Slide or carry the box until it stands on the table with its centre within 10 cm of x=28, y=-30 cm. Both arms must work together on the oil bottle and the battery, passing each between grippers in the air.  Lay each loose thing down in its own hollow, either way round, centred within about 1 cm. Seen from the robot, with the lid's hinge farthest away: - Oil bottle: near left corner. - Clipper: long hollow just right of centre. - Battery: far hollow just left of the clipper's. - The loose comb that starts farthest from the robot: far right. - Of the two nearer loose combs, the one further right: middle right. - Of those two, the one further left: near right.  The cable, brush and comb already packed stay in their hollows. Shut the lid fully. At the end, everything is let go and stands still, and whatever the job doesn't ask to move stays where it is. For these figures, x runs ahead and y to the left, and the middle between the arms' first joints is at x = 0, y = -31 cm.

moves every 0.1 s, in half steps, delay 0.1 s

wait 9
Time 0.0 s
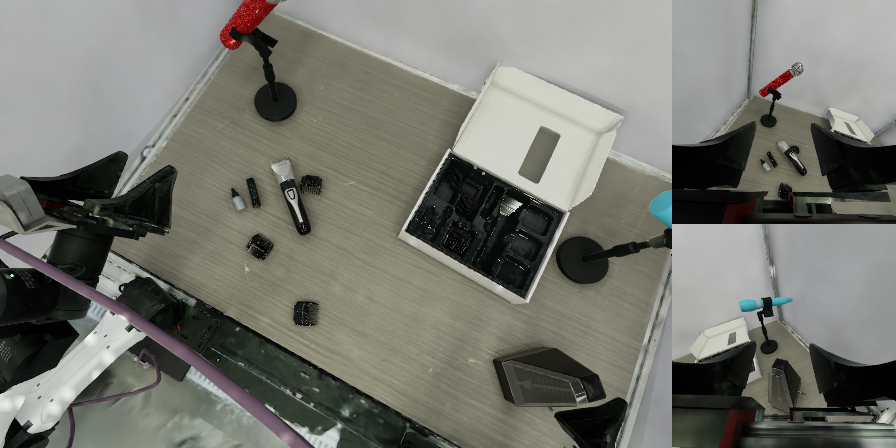C575 R590621218582481554556514418089 L434611303530482594590471466089

R493508521494498504460 L512514489497510508495
R486514540491496507460 L524528479494518517495
R478522562483492511462 L538544465491528526493
R481522565483498511489 L548552455492536535493
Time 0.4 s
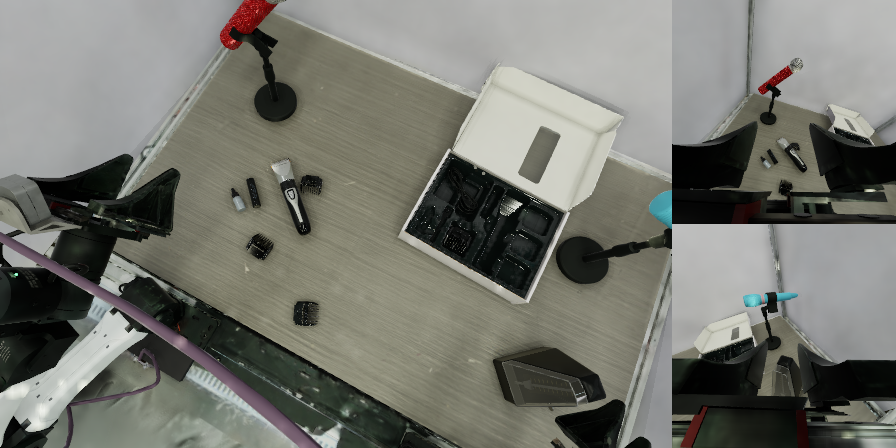C575 R588624224579486559561512422049 L437613302534485593589473463084

R485518560485504512493 L539556454493534538493
R485510560489504513500 L527558461494526540493
R479500565495502515500 L523558464494524540493
R478488569500500517500 L526556462494526540493
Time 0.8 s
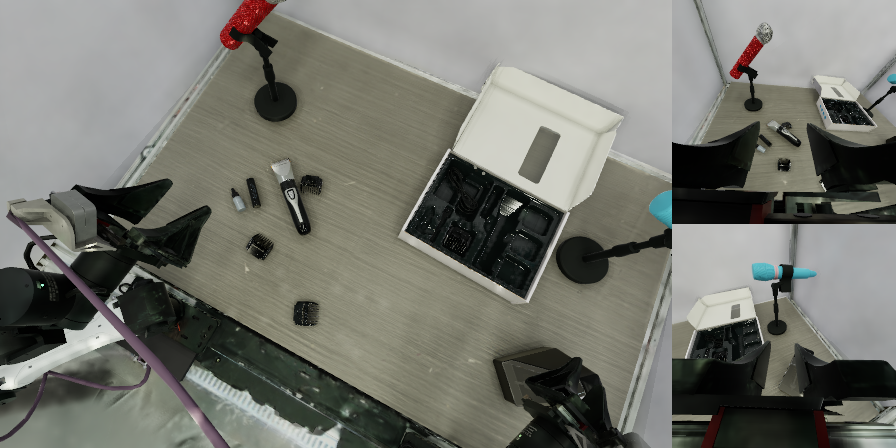C575 R584633236577503564564499423041 L447622293558498582580485443075

R475478572506498519500 L524556468494524542494
R474480575506496519500 L526556469492524542500
R470482579505496521500 L532552463492530540500
R469486582503494520500 L537548456491536537500
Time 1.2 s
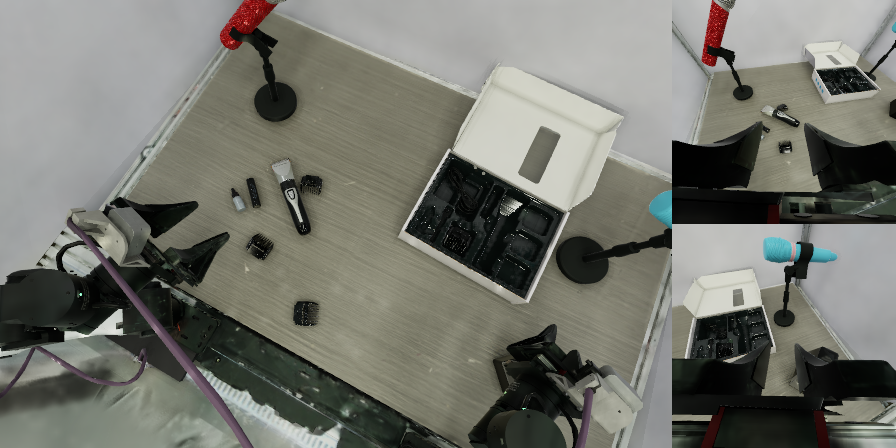C575 R580638247575515564565496424041 L452632288567515572573498432068

R466490585501492522500 L541544451488540534500
R464494585496490522500 L544542448489542532500
R461498586495490521500 L549542445489544532500
R461496588495490521500 L550542443489546530500
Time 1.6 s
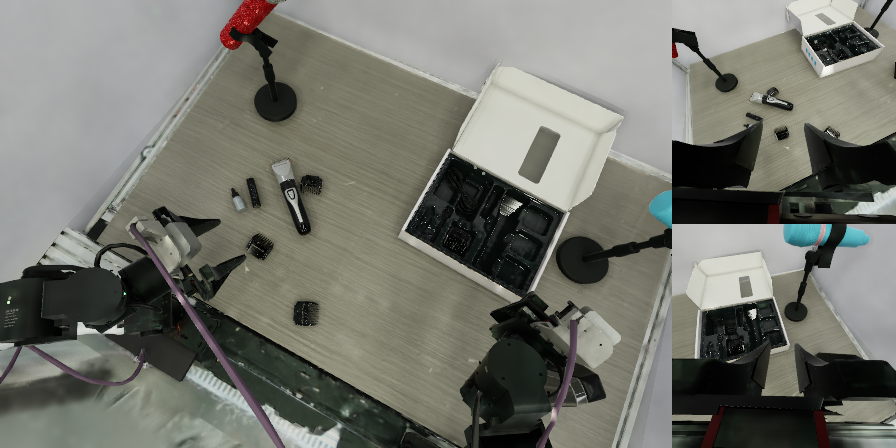C575 R576642259572527564568495427041 L458642282573534559561507421068

R461500588493488521500 L550540441489546530500
R459504587492488523500 L552538442488546530500
R459504585490488522500 L552536442488548530500
R459504587490490522500 L554532443488548528500
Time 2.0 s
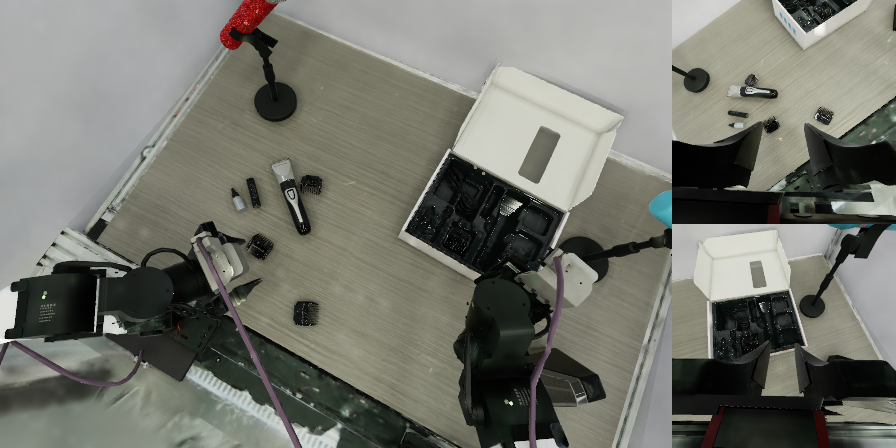C575 R572646271566538564571494430041 L464650276574550544545511411068

R459504587488490521500 L556526443488548523500
R459506585488490521500 L560522445489546519500
R460506584488488521500 L564518444488548517500
R460508584486488521500 L569516444488548515500
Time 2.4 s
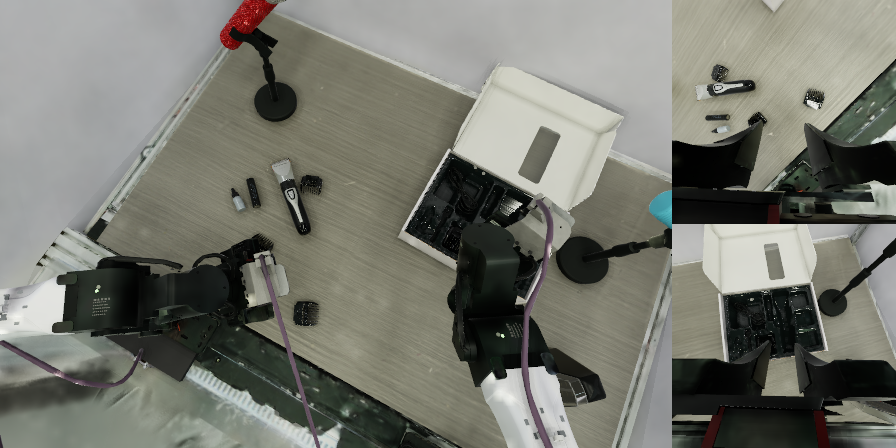C575 R567651286558552563576494435041 L469663268566572523522511403068

R460508584486490521500 L573514443486548514500
R462508584485490520500 L573516443486548514500
R463508580484490522500 L570510446488544511500
R464508579484490522500 L566508451488542509500
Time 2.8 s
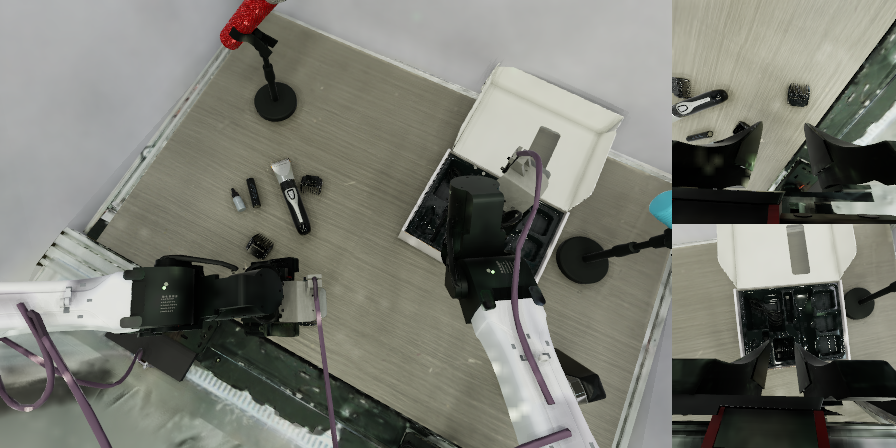C575 R561656299550563560580495440041 L476671261553585505501505400068

R465510577482490521500 L551494465492530499500
R464510572483492519500 L538484475494522494500
R475504546486494514500 L529474485496514488500
R479502535487496512500 L527472488496510486500
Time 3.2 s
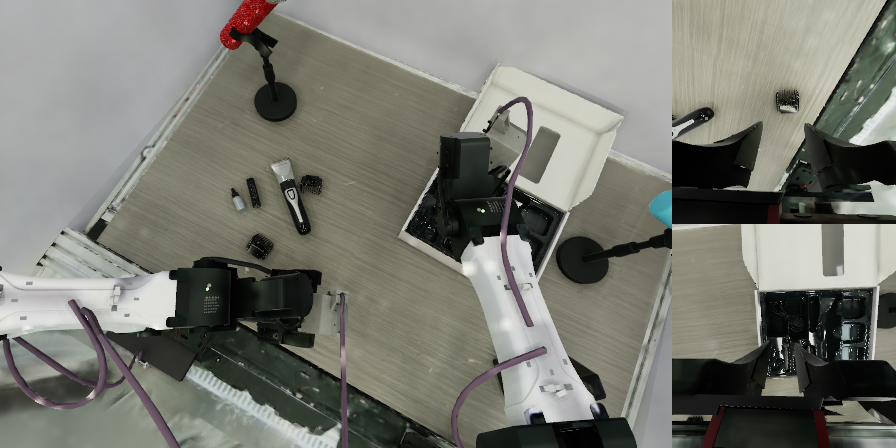C575 R555660313540572556584496445041 L480675258546589496490500401068

R482496528490496511500 L525472490498508487500
R482490538492496512500 L524474492498508487500
R486492535494498511500 L522476493500506489500
R491490518495500507500 L517482495499504491500
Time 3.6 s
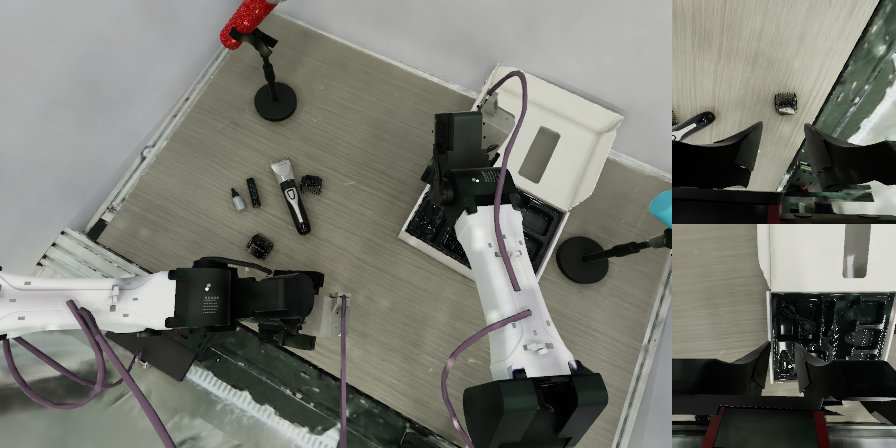C575 R552663319535577553585497448041 L482673257548587494488500401068

R494490511495500507500 L508488496500502494500
R496486511498500506500 L503496499
R495482520500500506500
R497484520
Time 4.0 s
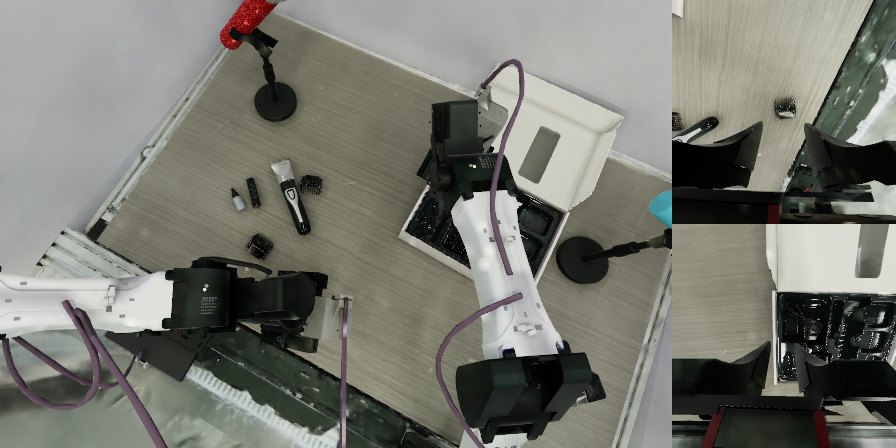C575 R551665321532581550586497449041 L484671256551586493486500401068

R498486518498500506500 L496502501
R498486516 L496504501
R500484513 L496504501
R502482505 L496504501
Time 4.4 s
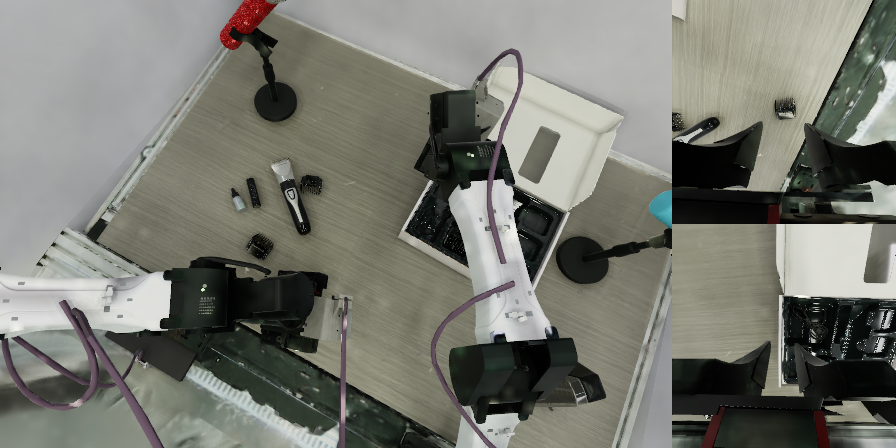C575 R550666324530582549587498450041 L484671256552585493486500401068

R504480501 L496506501
R503476503 L496504501
R504476506 L496504501
R504476506 L496504501
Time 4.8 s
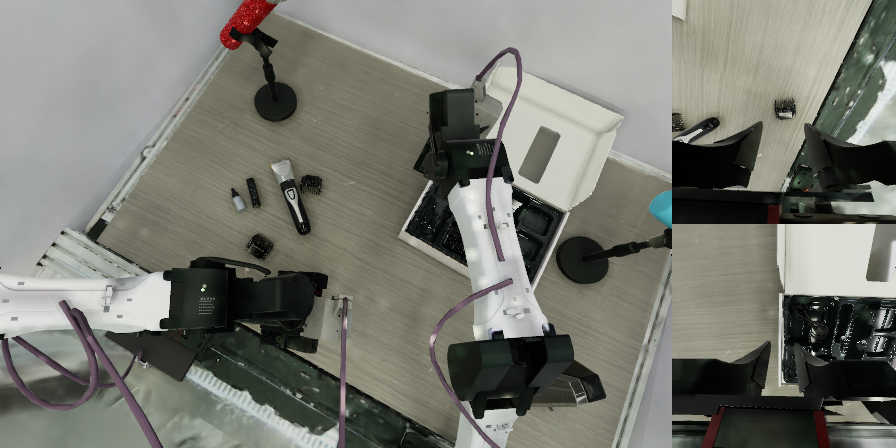C575 R549666323530583548587497451041 L484671256552585493486500401068

R504478506 L496504501
R505486504 L496504501
R502494501 L496504501
R500496500 L496504501
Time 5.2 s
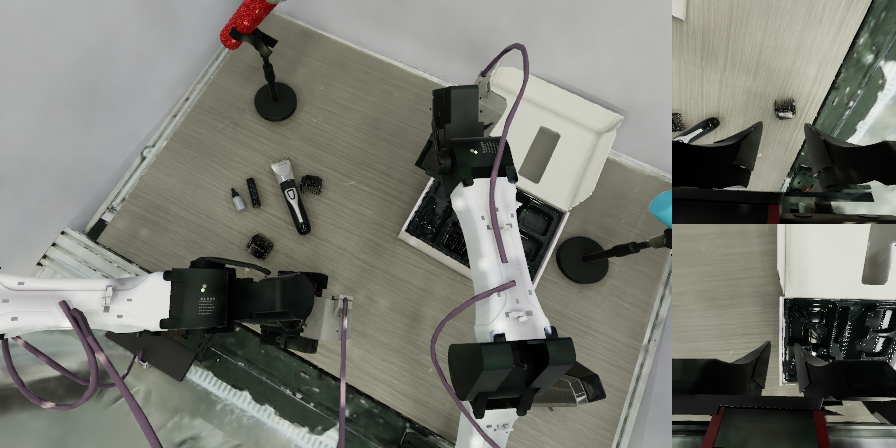C575 R550664324530582549587499450041 L484671256552585493486500401068

R498496499 L497504501
R500496500 L497504501
R499496502 L497504501
R499496502 L497502501
R499496502
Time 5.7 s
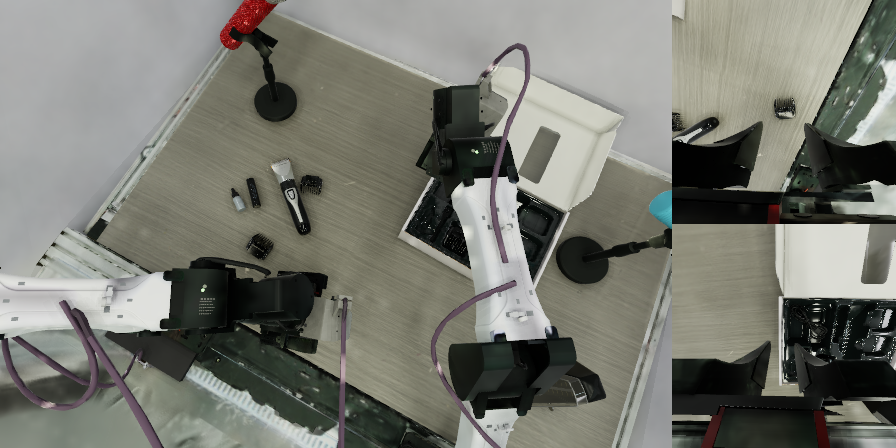C575 R550664324530582549586499449041 L484671256552585493486500401068

hold
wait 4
R501518496 L504522499499494496500
R504536495 L510546497498490489500
R507556492 L516566497498484482500
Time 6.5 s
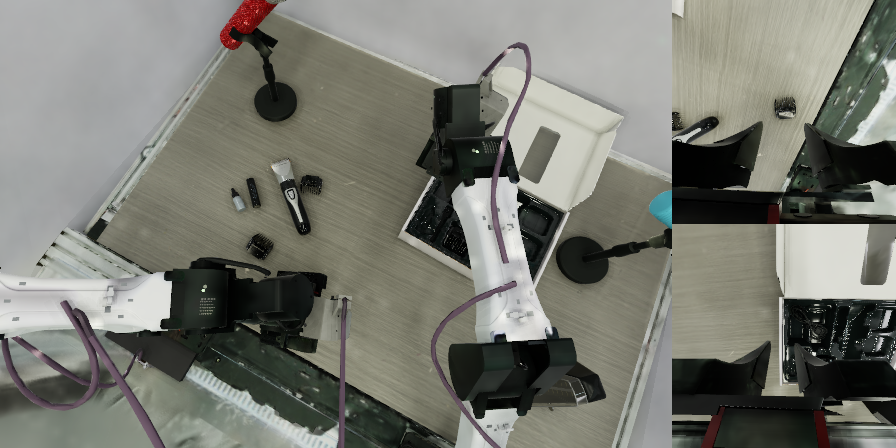C575 R550665324530582549586499449041 L483673256551586493487500401068

R509558493500502500500 L529568497498480476500
R508530503508502501500 L540550499499484474500
R506504513515502501500 L544538501500488477500
R504502514515500501500 L541526504500492483500
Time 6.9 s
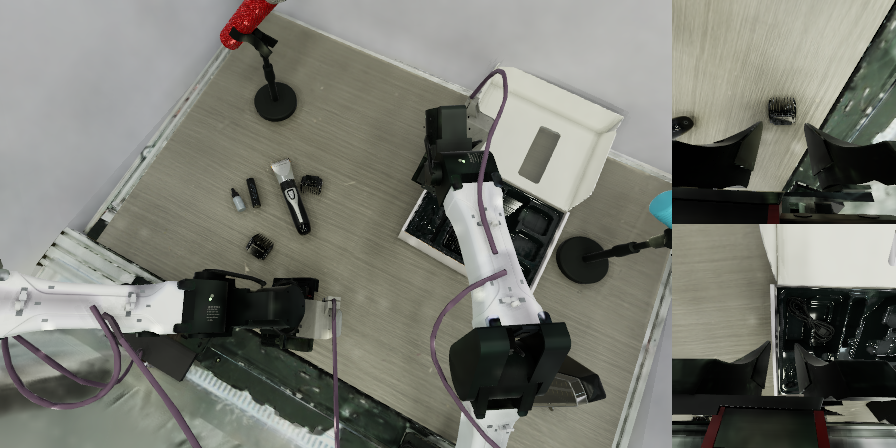C575 R551677321530585544586495449041 L481685255555584496493500400068

R503508510512500502500 L534520501499496485500
R502510507510500501500 L527514501500498489500
R502508505510500501500 L521512501499498491500
R502500505510500501500 L516506502500498494500
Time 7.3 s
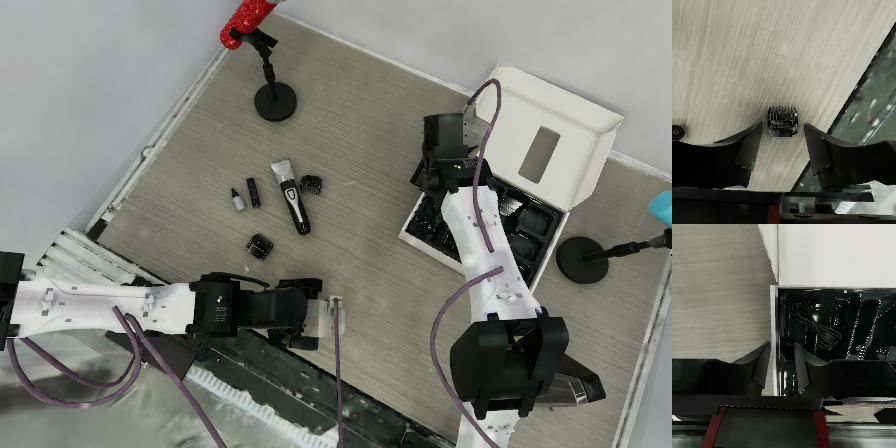C575 R551682322530584545586497449041 L484689255558581497495500400068

R503496503508500501500 L513504500
R503488503508500501500 L510502501
R503484503508500501500 L508504501
R504484499506500500460 L506504500499500497495
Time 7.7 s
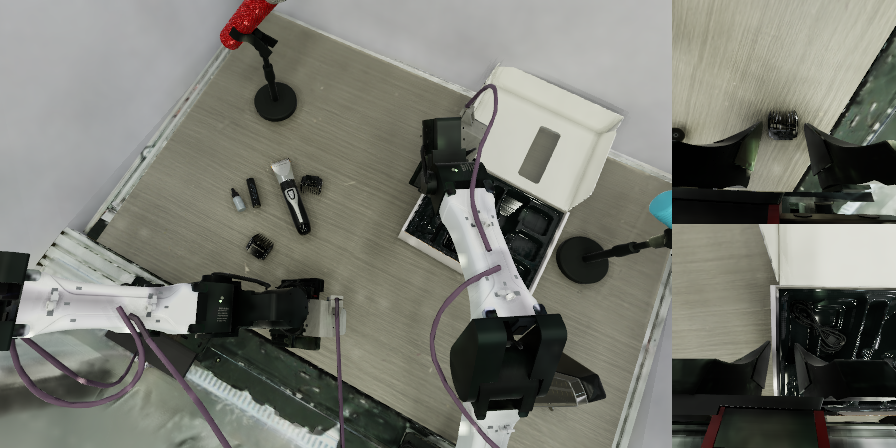C575 R551684323530583546586498449041 L485689255560580497495500400068

R503484497504500499460 L504504499499500497495
R503484497504500499473 L504502499500500500493
R506484496504500499485 L504500501500500500493
R506484496504500499485 L502500501500500500493
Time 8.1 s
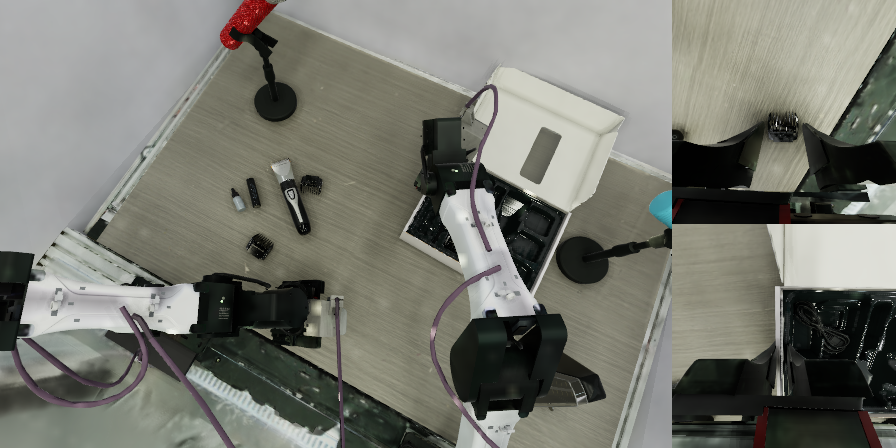C575 R550684323529583547586498449016 L486690255560580497495500400061

R505484498504502499485 L502496501500500500493
R504486501 L504496501501500498493
R504486506 L502496501501500498493
R502488505 L502496501501500498493
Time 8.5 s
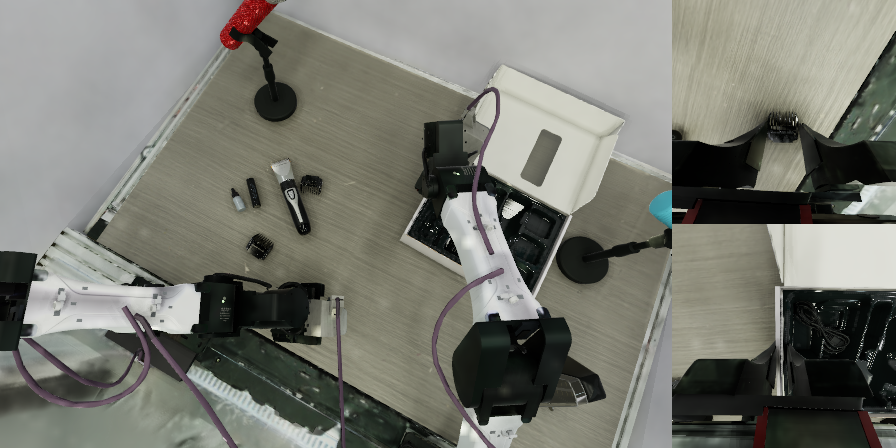C575 R551683322529583547586499449016 L486690255560580497495500400052

R502488505 L502496501501500498493
R502490505 L502496501500500500493
R502492505 L502496501500500500493
R503496503 L502496501500500500495
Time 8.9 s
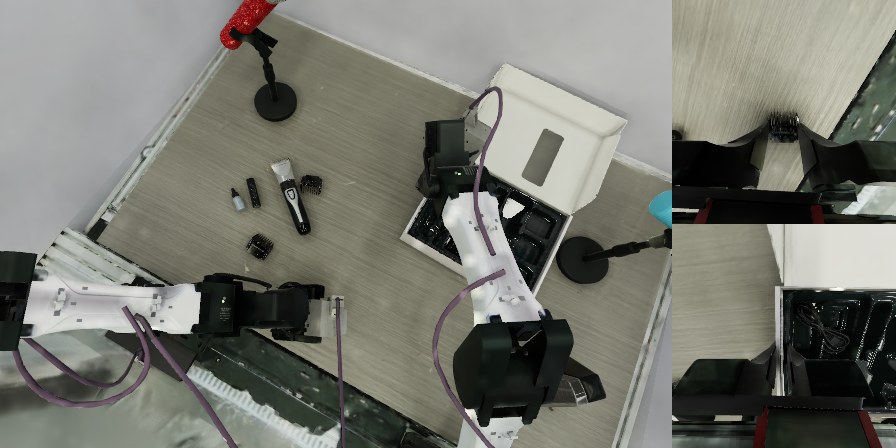C575 R551682322529583548586500449016 L486690255560580497495500400046

R501496503 L502496501500500500506
R494488498 L500472500
R486482493501498498490 L499448502
R467482484499496497490 L479434512501502498500
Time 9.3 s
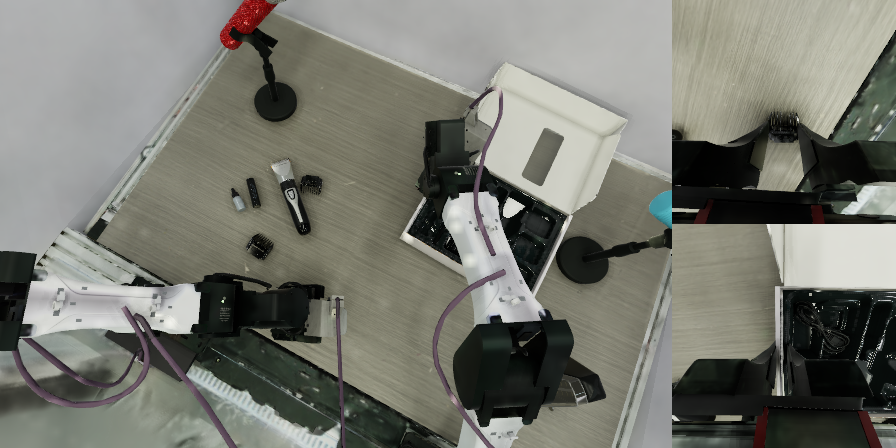C575 R551682322529583548586500449016 L486689255560580497495500400046

R456488474499494497490 L459434521500504500500
R439498462497492497490 L427454532501506504500
R424510456494490498490 L412472535499510510500
R421510460497490497490 L407482531497514514500
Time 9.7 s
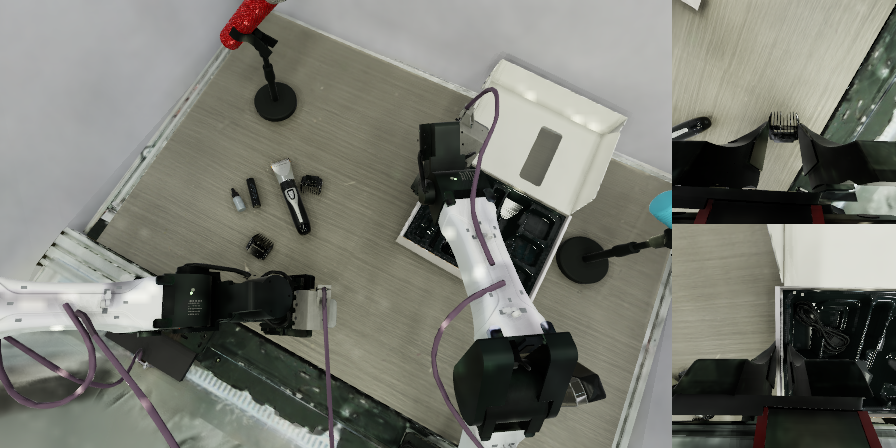C575 R546679319528582550587501451016 L483677259565576499497501400046

R423508465499492497490 L402488525497518516500
R430506465499494496490 L400492520497522516500
R434504464501494496490 L400488518497524514500
R434504464501494496490 L404482515496524511500
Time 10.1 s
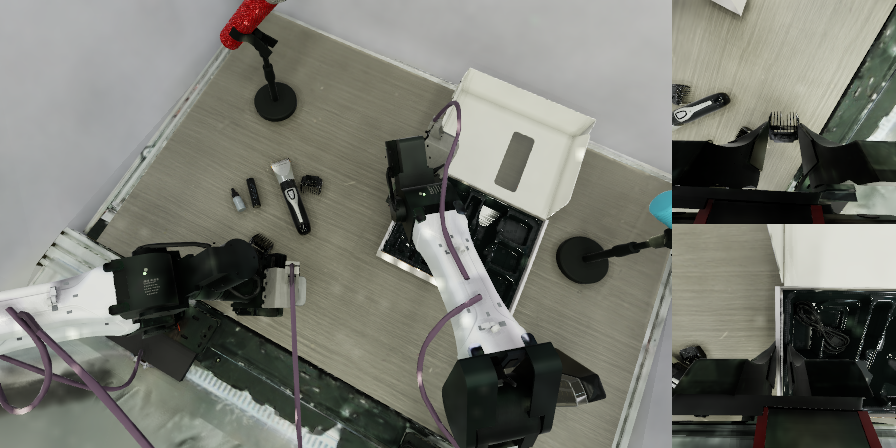C575 R534679314525583550590500456016 L471673267564577500497502400046

R435506462499494496490 L409476511495526509500
R432508464499494496490 L413474507493528508500
R433510462499494496490 L414474504491530507500
R434512458498494495490 L418474499490532505500
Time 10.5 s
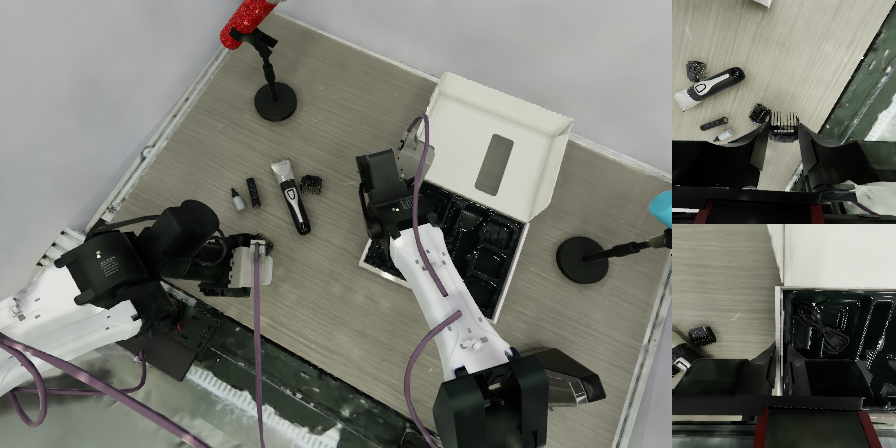C575 R523678309522582553592501460016 L458668275562579501496504400046

R435512456498496495490 L422474494489534502500
R436510459498496495490 L448482478487532500500
R437512455498496495490 L476492466486530497500
R444512455496496494490 L498496457489528496500
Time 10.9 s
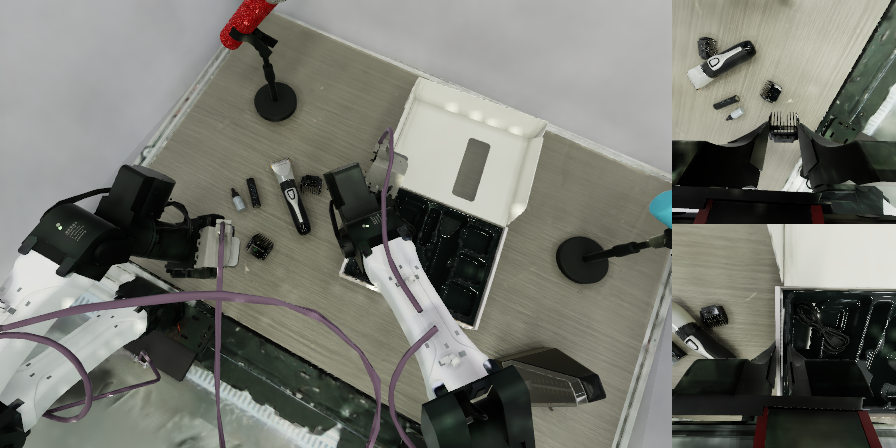C575 R512678304519582554593502464016 L446665281559581499492504400046

R450514455496496494490 L504494463489520494500
R463514461496498494490 L504494470489512494500
R475516464494498492490 L507492473489510494500
R490516473494500492490 L505494479489506494500
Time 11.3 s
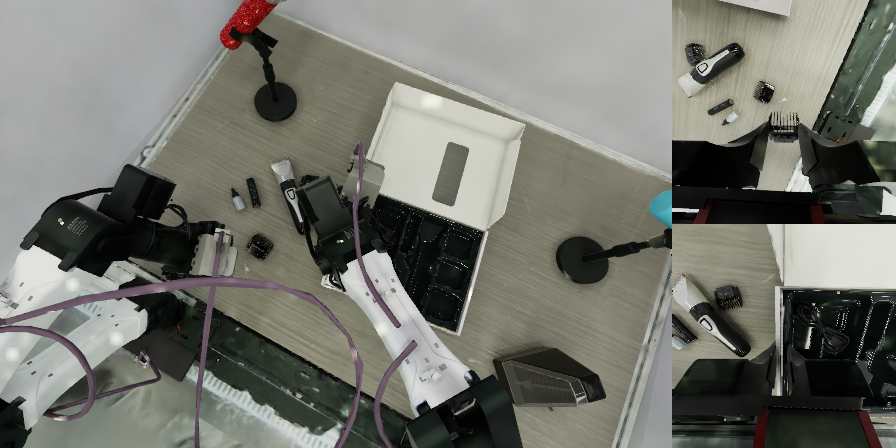C575 R504678300516581556594503467016 L445665278558581493484503401046

R501516479493500491490 L505494485493504495500
R507522481493502491490 L503498491
R509526482493502489490
R509526482493502489521
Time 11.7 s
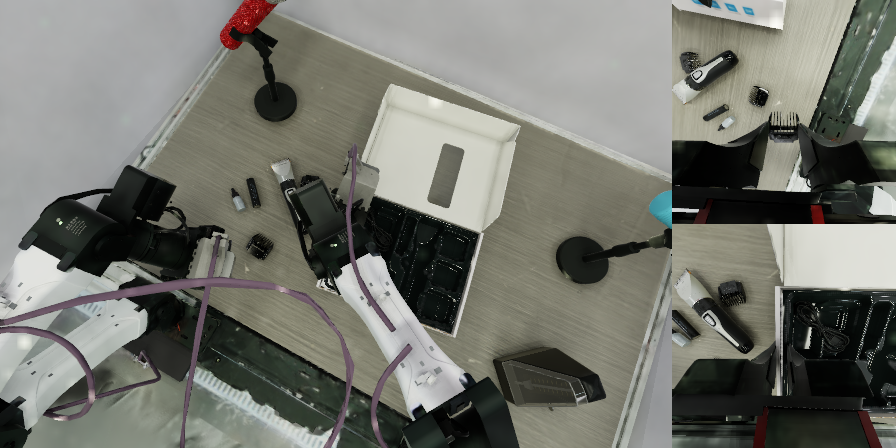C575 R502678299516581556594504467016 L446664275560579488481500402046

R509526482493500489521
R506524483493500491519
R500526481492498493500
R498532480489498494500
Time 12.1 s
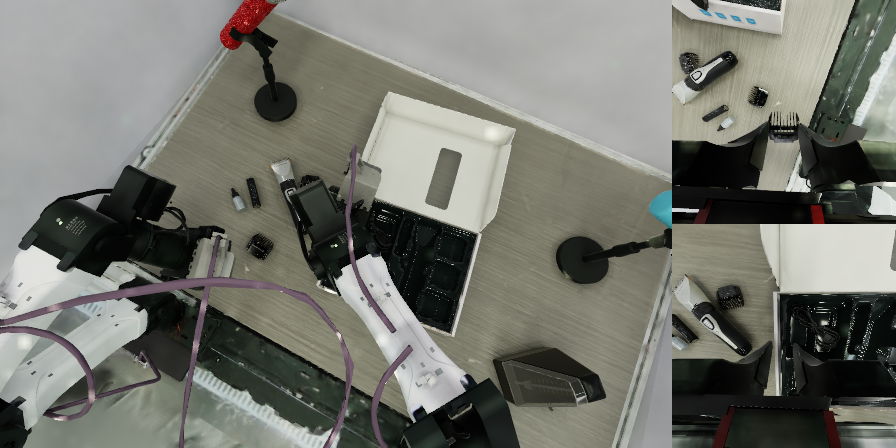C575 R503677299519580557594502466035 L446664275560579488481500402046

R497534478489496496500
R497534480489496496500
R498506480489496496500
R498472489492498497500
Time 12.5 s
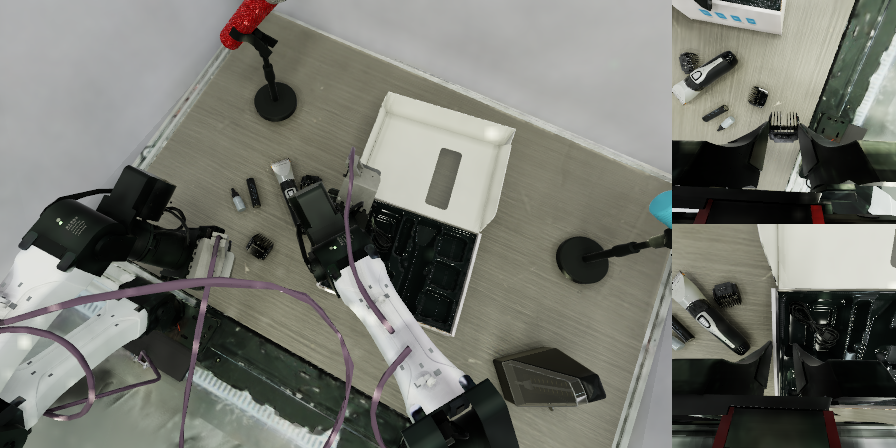C575 R503678298520580556594501466035 L446664275560579488481500402046

R512448479494500498500
R523424476
R543422462502502501500 L523502502
R558422450506502500500 L548502502
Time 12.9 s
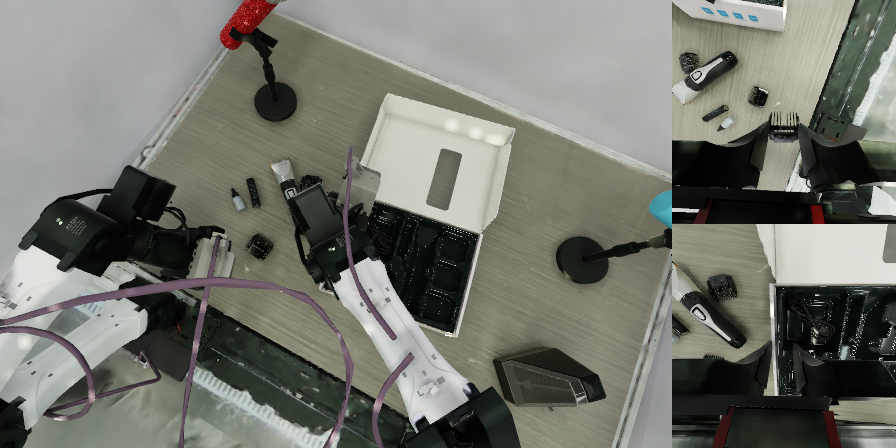C575 R504674294521582554594498467035 L447664275560579488481500402046

R569440442505504498500 L573502502502502501500
R576458440503504497500 L583502510
R577468449502506494500 L589504518501490503500
R577470449504506495500 L593502526504486501500
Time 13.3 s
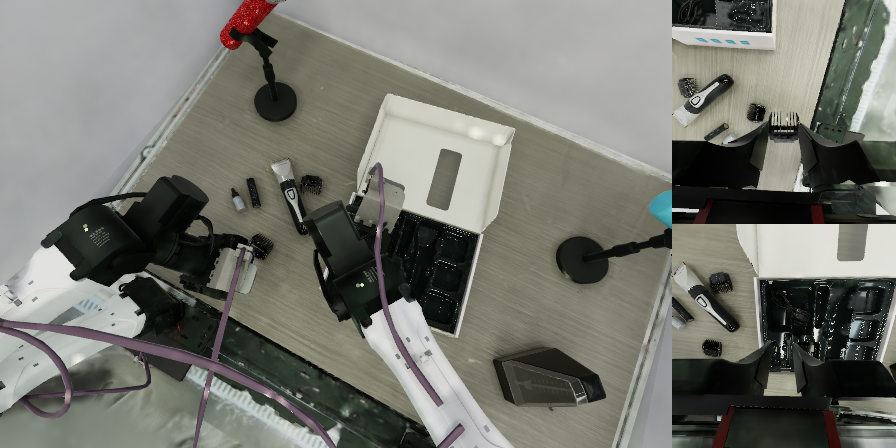C575 R512664285520580557594500467035 L456664272559579481472498404046

R574464452506506496500 L598494530507486498500
R573460449506504496500 L604490530510486495500
R572460451506506496500 L605486528512488491500
R575462450504506495500 L607486527512488491500
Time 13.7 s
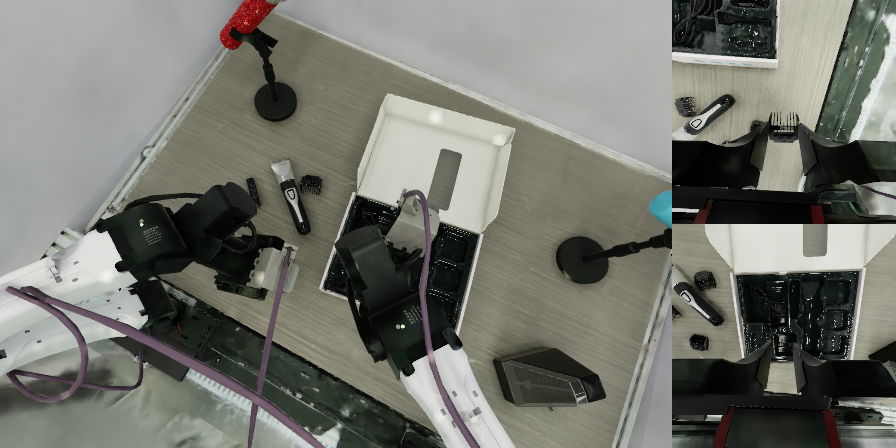C575 R522658276522578559594500465035 L469666271555581479472494404046

R575468444502504494500 L605488526509490493500
R576472442500504494500 L606488524509492493500
R576474440500504494500 L607488523510492491500
R572474440499504496500 L607488521510494491500
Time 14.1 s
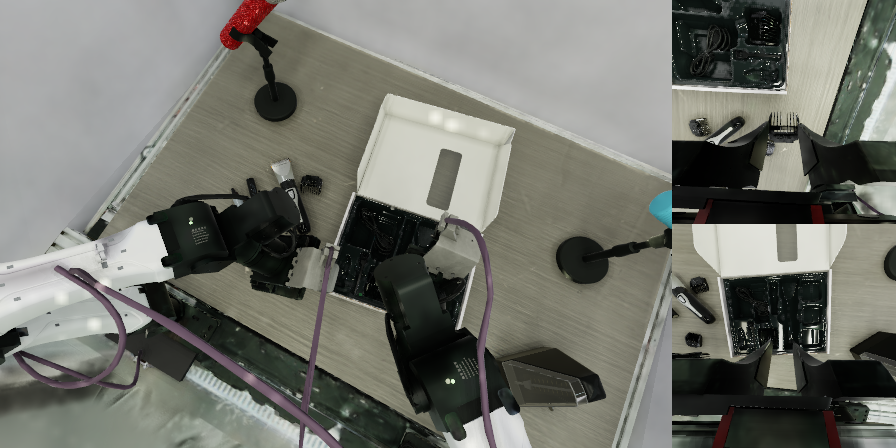C575 R533651268525574562593501462035 L483666272555581480473494404046

R572476440498502495500 L605488520510494491500
R570476440498502495500 L607488521510494491500
R566478438 L606488518509496493500
R562480439494500498500 L604488517507496492500
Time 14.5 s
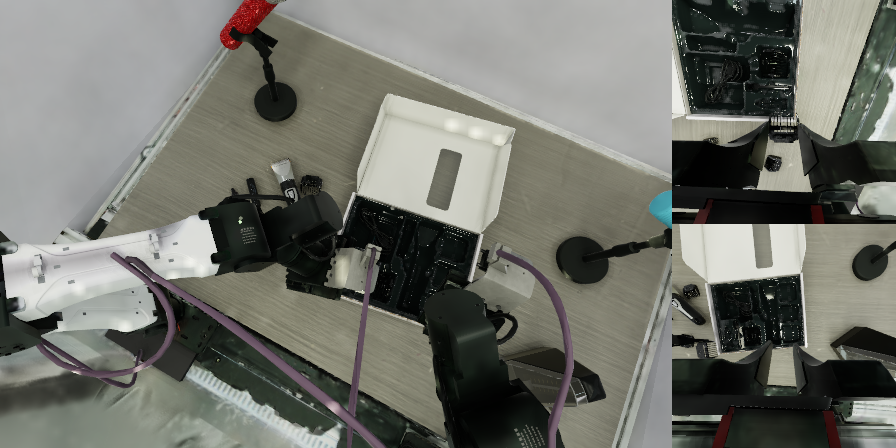C575 R544644259529571565591501459035 L497666272555581480472495404046

R560482438494498498500 L605488516507496492500
R558484438494498498500 L603490515507496492500
R555486439494496498500 L601492514507496492500
R555484441494496500500 L602492512506498494500
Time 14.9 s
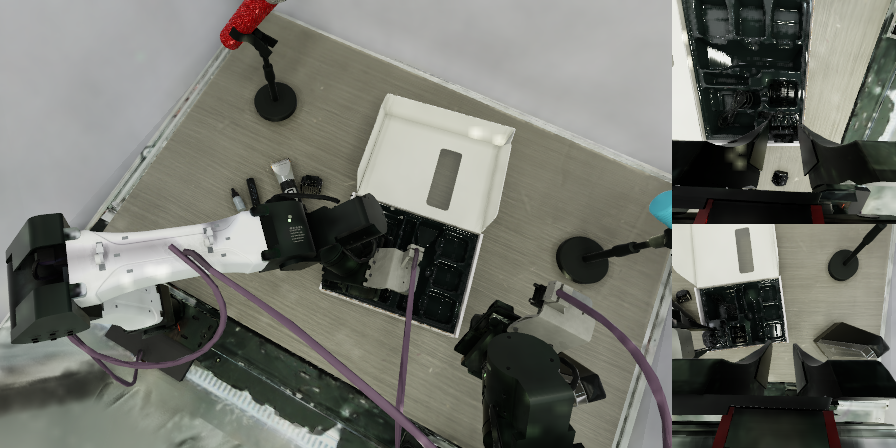C575 R554638251532568566590501456035 L510666272555581479471496405046

R552484442494494500500 L601494514506498494500
R551484444494492500500 L600494512506498494500
R548478447494490500500 L592500509505498498500
R545474450496488501500 L587506507506498500500
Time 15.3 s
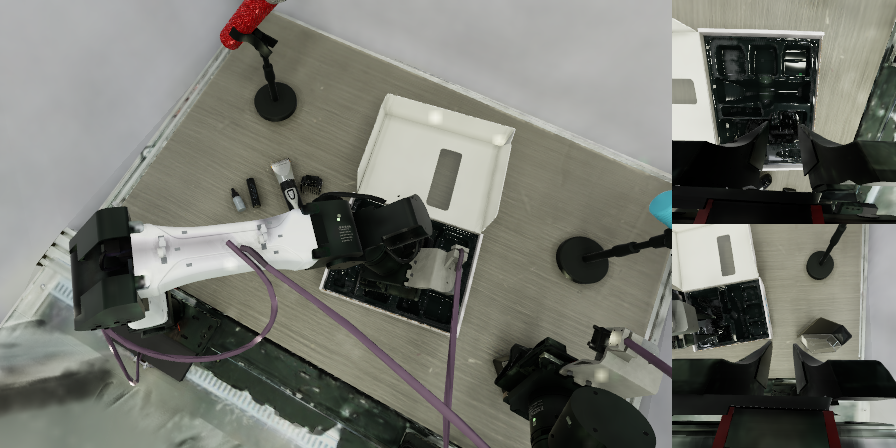C575 R565634241536566566588500452035 L526666272557579479469497405046

R544468454499486502500 L584510508506498502500
R537458462503484503500 L580516507506498502500
R528456474506482502500 L569516507
R515460486506480502500 L559516508503496503500
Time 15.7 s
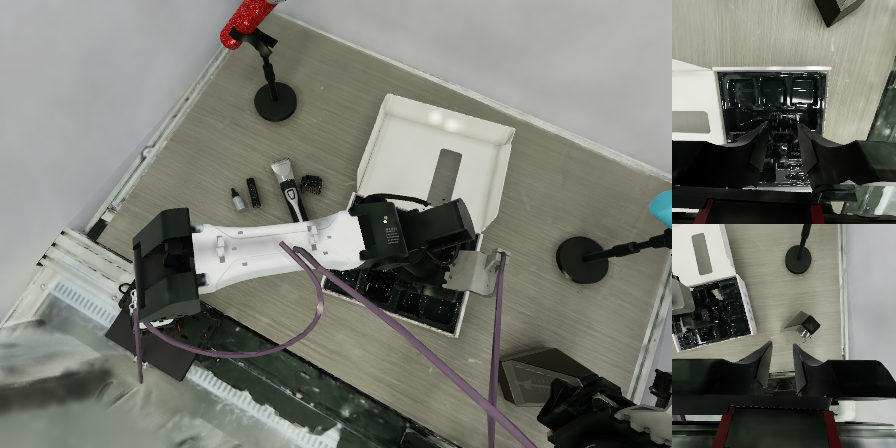C575 R577630229541567562584498446035 L542667272558579478467498406046

R508466496508478503500 L546512508503496503500
R504472501506480502500 L535508508
R499476508506482502500 L527508507506496502500
R495478515506484502500 L523508508506496502500
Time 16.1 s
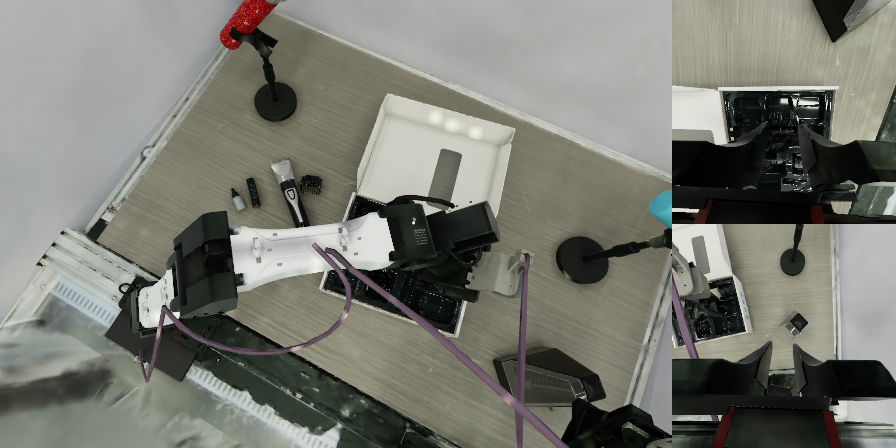C575 R580627224540566563586498448035 L550669272557579478467498406046

R493482519505486504500 L523506508
R495482520507488505500 L520506509
R498480518507490505500 L520508509
R498480518508492503500 L518508509
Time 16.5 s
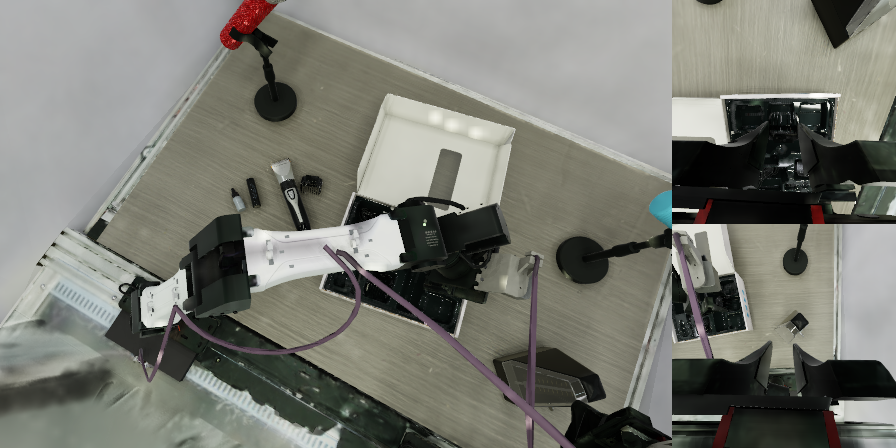C575 R579627224537566565588498452035 L554670272557579478466498406046

R500482517506494502500 L518508509504498501500
R499490510 L512506508
R500494506 L506504508
R501496503 L502502507
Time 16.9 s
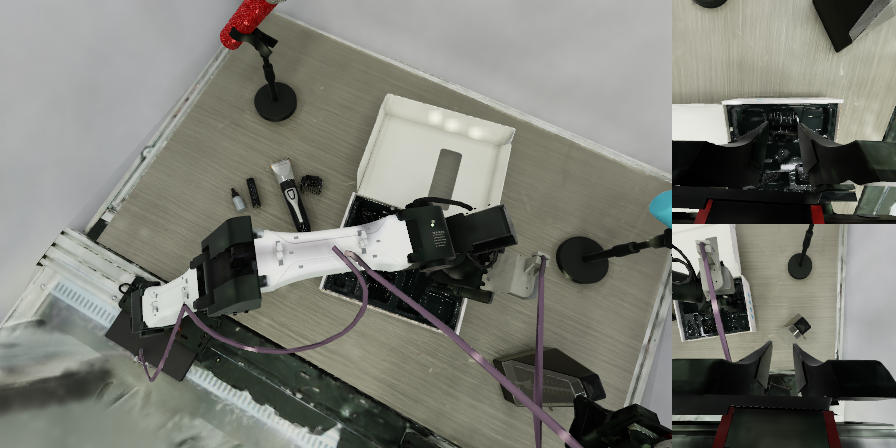C575 R579625226535566567589500454035 L556671272557579478466498406046

L502500507
L504500508
L504500508
L504500508
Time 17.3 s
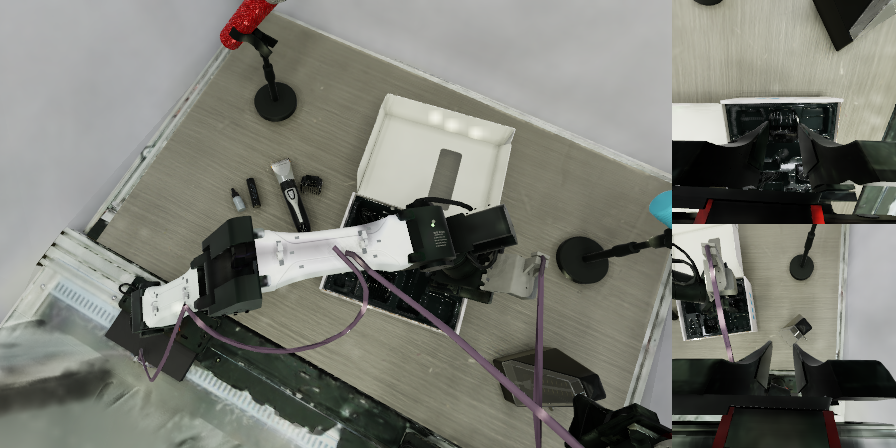C575 R579625227534565568589500455035 L556671272556580478466498406046

L504502508
L502502505
L503500503
hold
